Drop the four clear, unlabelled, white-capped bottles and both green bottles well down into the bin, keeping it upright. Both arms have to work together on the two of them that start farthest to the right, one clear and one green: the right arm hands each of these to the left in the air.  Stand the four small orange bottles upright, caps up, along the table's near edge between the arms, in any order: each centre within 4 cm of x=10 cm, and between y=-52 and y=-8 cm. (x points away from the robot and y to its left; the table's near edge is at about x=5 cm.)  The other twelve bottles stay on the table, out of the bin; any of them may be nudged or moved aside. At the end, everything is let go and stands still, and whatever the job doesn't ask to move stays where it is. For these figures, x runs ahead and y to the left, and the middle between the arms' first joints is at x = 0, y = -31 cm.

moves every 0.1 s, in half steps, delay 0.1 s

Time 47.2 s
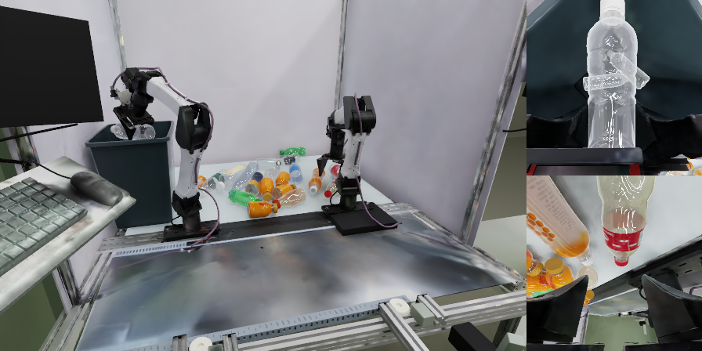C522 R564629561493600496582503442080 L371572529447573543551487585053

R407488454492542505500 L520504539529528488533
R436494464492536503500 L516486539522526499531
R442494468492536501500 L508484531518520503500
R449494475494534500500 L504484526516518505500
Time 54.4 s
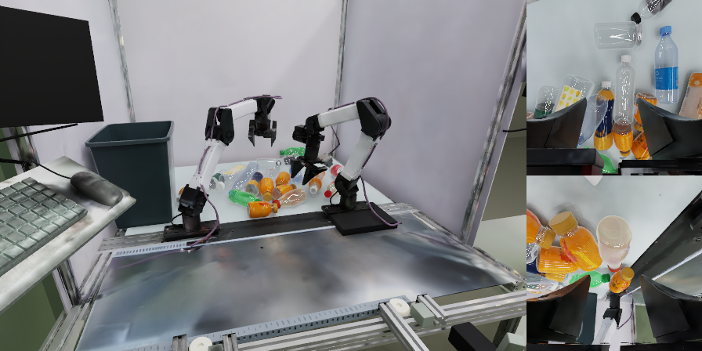C522 R530626545485599497551506414076 L492605611505575566600501491080

L552578537496506498500
L542576527496506500500
L537562524496506500500
L533538518
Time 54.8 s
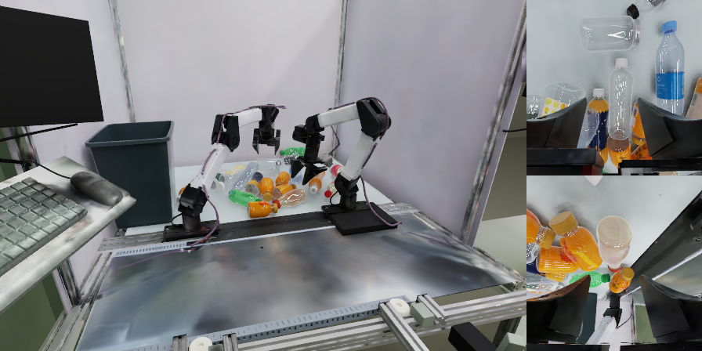C522 R530626545485599497551506414076 L497617616506577563599502489080

L529530518
L522532507
L521534509
L521540509
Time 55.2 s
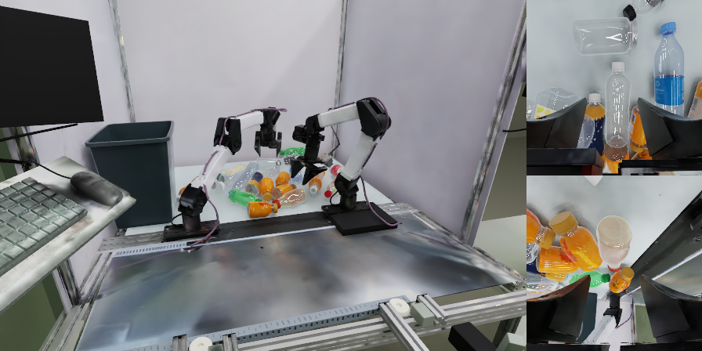C522 R530626545485599497551506414076 L499619618507577564599500489080

L521546509496504502500
L520550507494504502500
L520548507496504502500
L516542501494504502500
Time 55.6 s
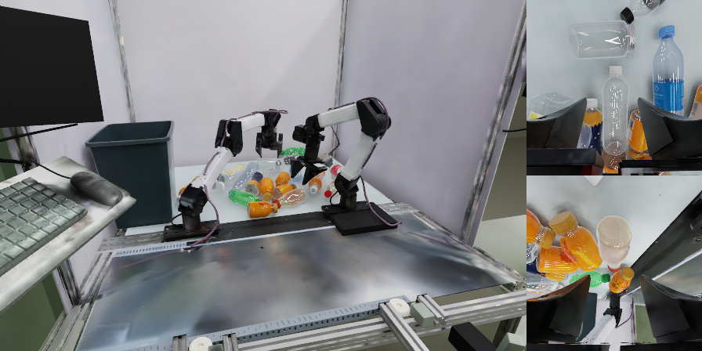C522 R530626545485599497551506414076 L500623620508577564599500488080

L514530499496504502500
L514526499
L514524497
L514520497
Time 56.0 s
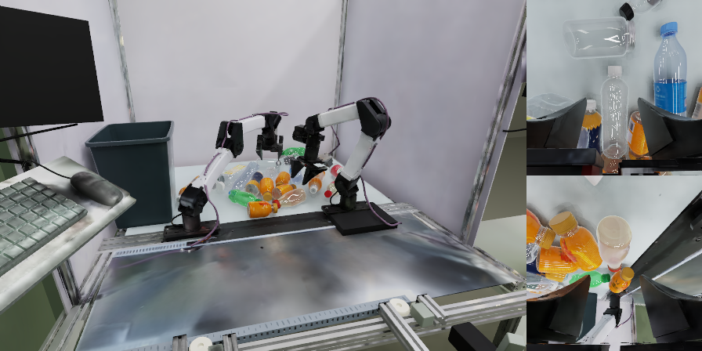C522 R530626545485599497551506414076 L501625620508577563599500488080

L512518497
L512520495
L508520495
L506514496
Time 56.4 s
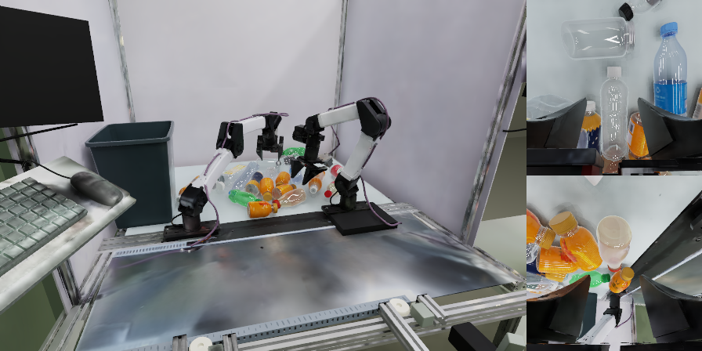C522 R530626545485599497551506414076 L501626621508578563599500488080

L504506496
L506498496
L504494496
L504494498
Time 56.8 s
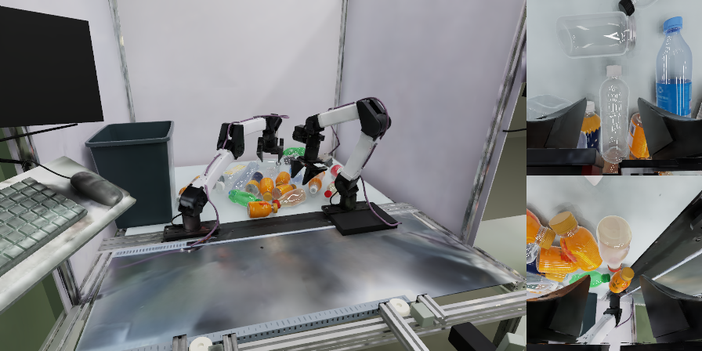C522 R530626545485599497551506414076 L501628620508579561599501487080

L502494500
L500494500
L498494502
L498496502
L498496502
L498496502
L498496502
L500508502
L502522504504500498500
R504528506 L502542504
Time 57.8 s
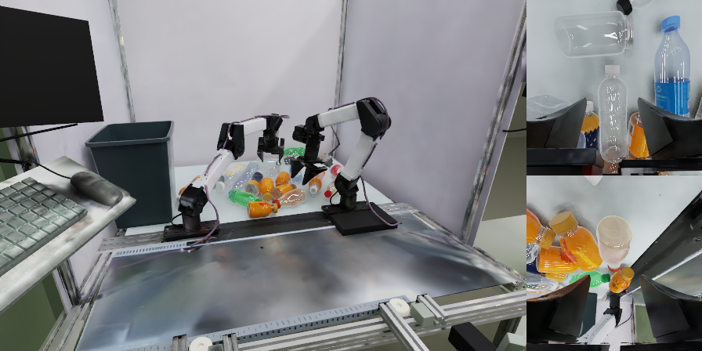C522 R530626545485599497551506414076 L502629620508579561599501487080

R507558512500502498500 L502554504
R509576519502504498500 L507526512512498495500
R503582522 L513512521517498491500
R494580528508500506500 L513514521519498491500
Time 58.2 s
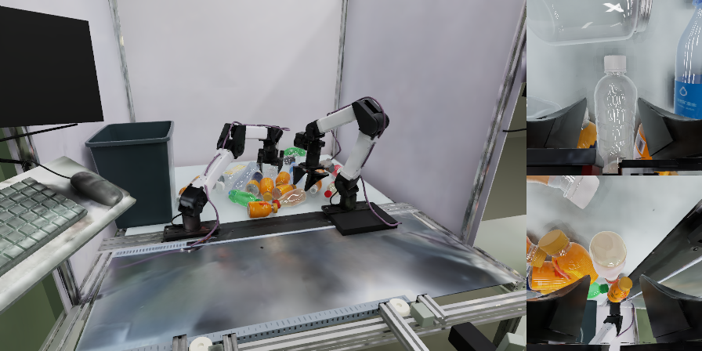C522 R533635545488599494549501413076 L500644618505582557599503487080

R488558525509498509500 L511502519517498491500
R487544523509498509500 L509496515514498493500
R483530523511496509500 L509488515514498493500
R485518519509498509500 L505484512512498495500
